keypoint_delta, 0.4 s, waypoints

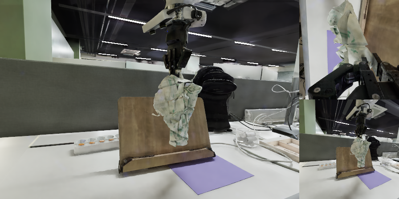R 83 -25 508, 1 100 0, -44 1 90, 16. Camera 309, 1 11 99, 100 -5 0

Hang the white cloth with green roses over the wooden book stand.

R522494510489499515505499487
